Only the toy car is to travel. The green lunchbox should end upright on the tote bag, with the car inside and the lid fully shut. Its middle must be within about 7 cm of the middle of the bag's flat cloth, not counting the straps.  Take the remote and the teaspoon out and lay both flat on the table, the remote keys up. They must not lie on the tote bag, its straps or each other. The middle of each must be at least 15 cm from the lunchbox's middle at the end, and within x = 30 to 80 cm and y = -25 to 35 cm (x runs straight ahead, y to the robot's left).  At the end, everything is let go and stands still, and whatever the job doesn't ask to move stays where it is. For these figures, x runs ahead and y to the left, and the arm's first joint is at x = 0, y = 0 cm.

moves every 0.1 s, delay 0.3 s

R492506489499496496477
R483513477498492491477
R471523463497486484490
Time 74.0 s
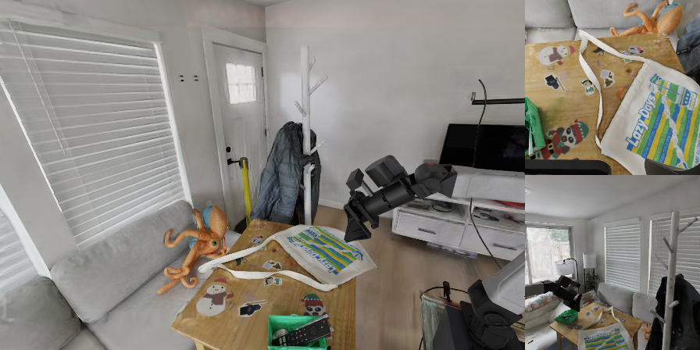C521 R558601381433566535549502587074

R464534455496483479508
R462539451496482476500
R461538450497481476500
R460536450498481477500
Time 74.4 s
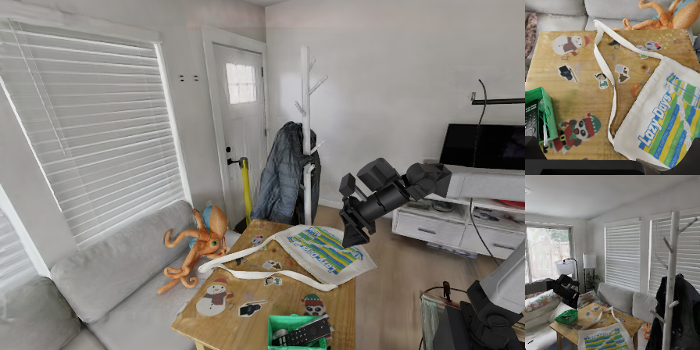C521 R553602374435570529541501591053

R459536450498480478500
R462535453498481479500
R465534456498481480500
R474527466498485485500
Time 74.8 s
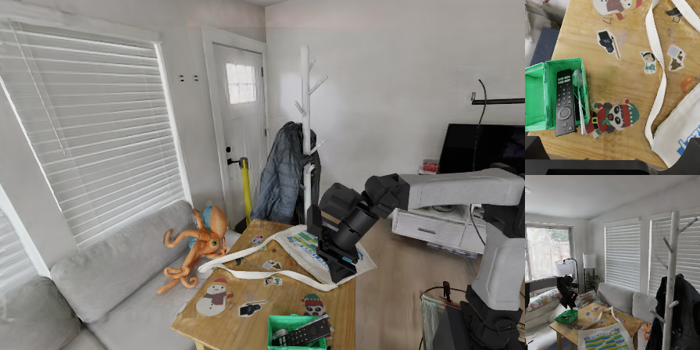C521 R538614354454588509516499599050

R481522475498488490500
R491514486498493494500
R496510492498495496500
R500510495498497496500
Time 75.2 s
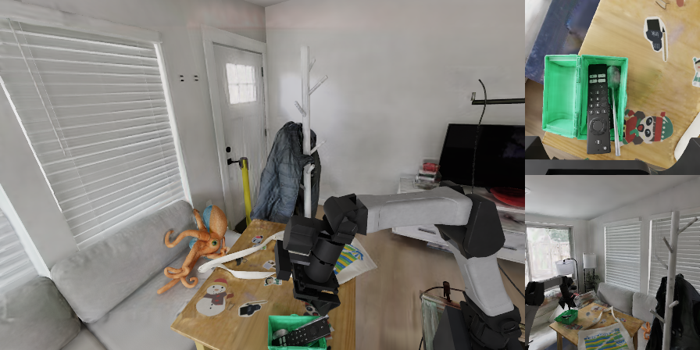C521 R527623340471596501499498600050

R502512495499497495500
R502514495499497495500
R502514496499497495500
R502512496499498496500
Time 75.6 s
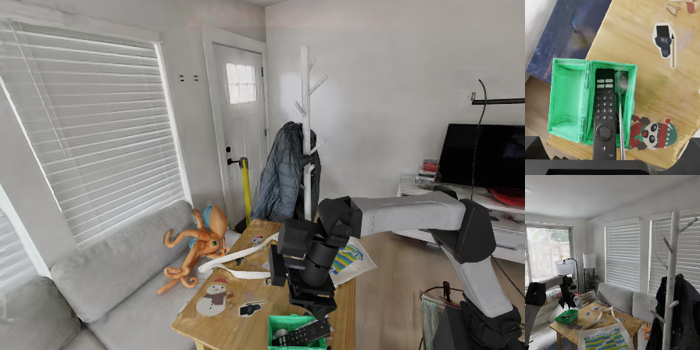C521 R525622339472596500496499600050

R502507496499499497500
R501502498
hold
hold
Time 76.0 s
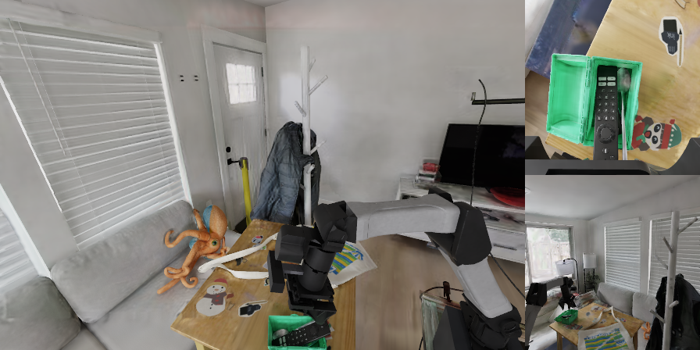C521 R526626338475597499494500600050

hold
hold
hold
hold
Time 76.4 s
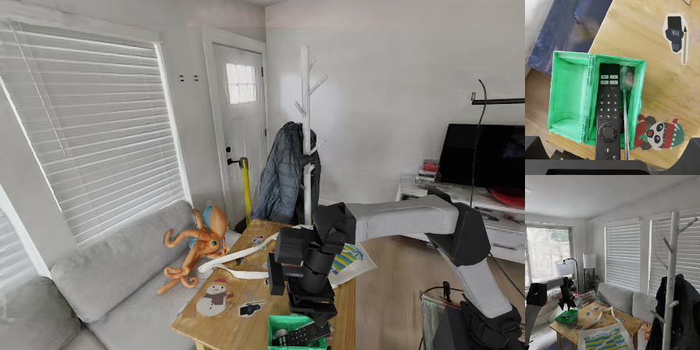C521 R526626338476597498494500600050

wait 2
R501507499
R502514498
R504523497500499500500
R508528496
R508522497
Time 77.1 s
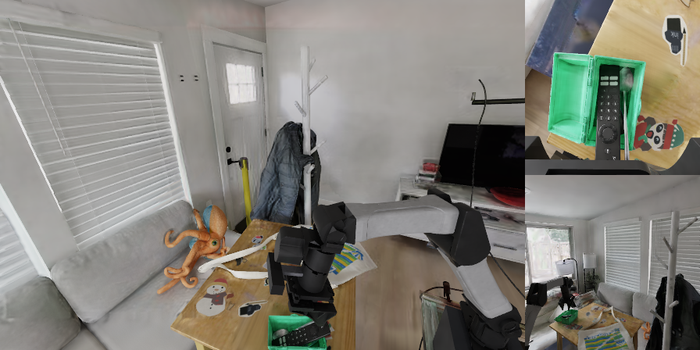C521 R525627338475597498494500600050

R507516498
R506508499
R506503499
R506499499
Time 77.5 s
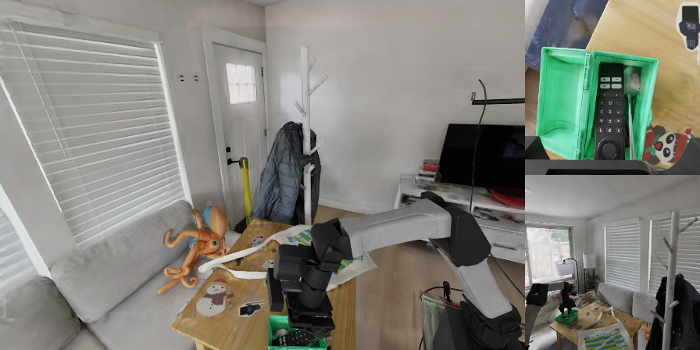C521 R525637337477597498493500600050

R506499499
R506499499
R506499499
R506499499
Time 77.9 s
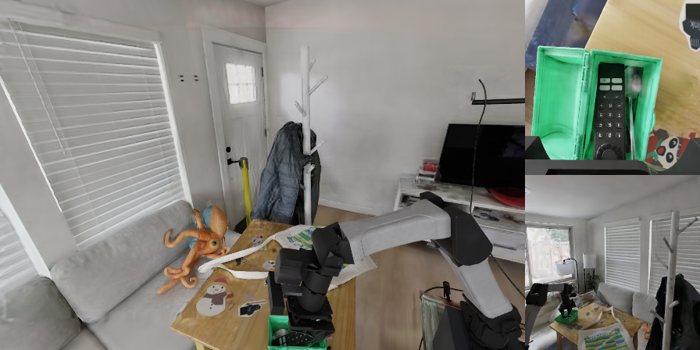C521 R525639337476597498493500600050

R506499499
R505499499
R504499499
R502499499
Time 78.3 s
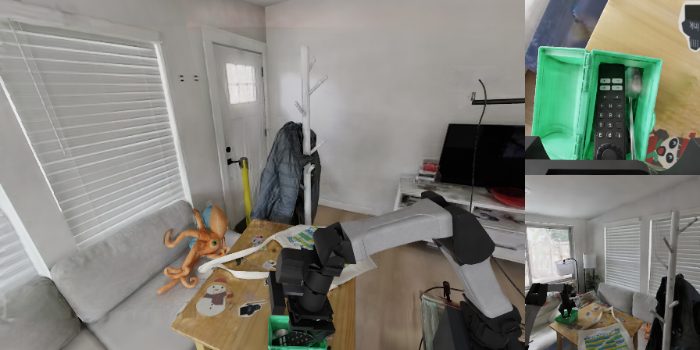C521 R526639337475597498493500600050

hold
hold
hold
R501499500500500500473
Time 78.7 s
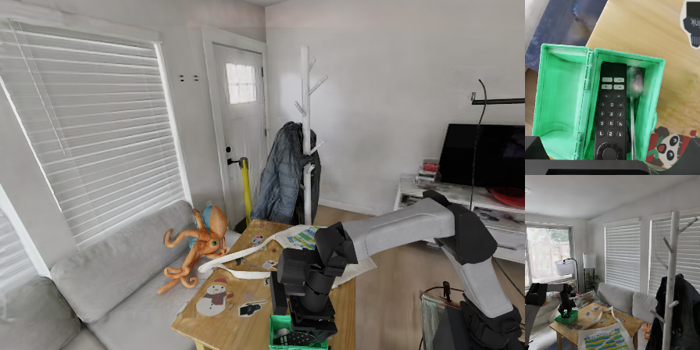C521 R527639337476597498493500600050

R501499500500500500473
R501499499500500500487
R500498500500501500491
R501492500500501503491
R501486501500500506491
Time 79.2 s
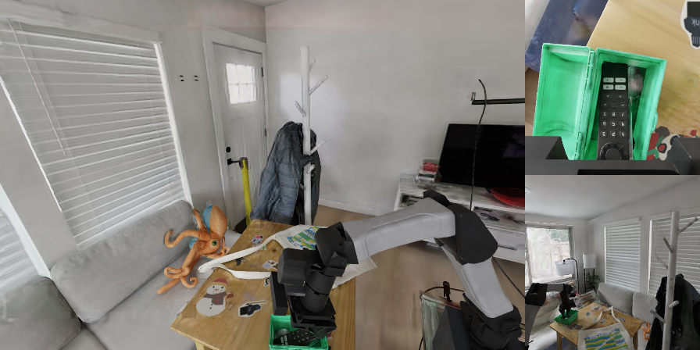C521 R527639337476597498492500600034

R503477501499500515490
R502468501499501523490
R507461502498501528490
R508458502497501531490
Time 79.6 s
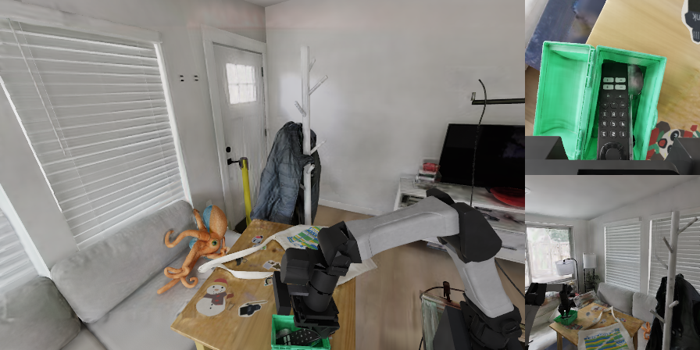C521 R529639337474597498492500600034

R507468503498500525490
R505478503498500517490
R500489503499501509490
R497494504499501504490
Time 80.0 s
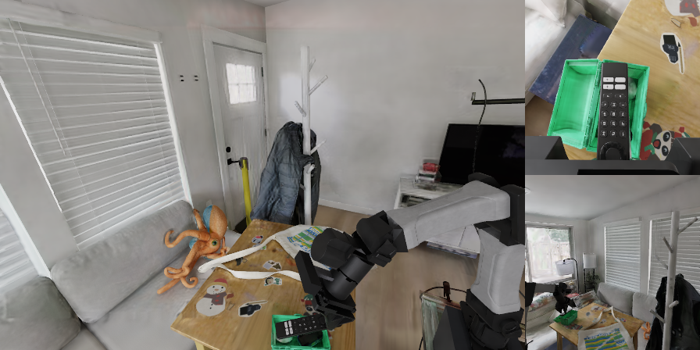C521 R532629336447584496492499600034

R494493504499501504490
R492492504500501504490
R492492505500502504490
R492492505500502504490
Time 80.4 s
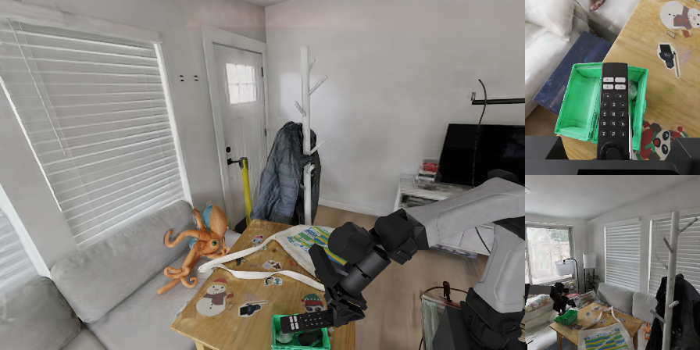C521 R534627335441580494491500600034

R493492505500502504490
R495493505500501503490
R496494503
R497495501
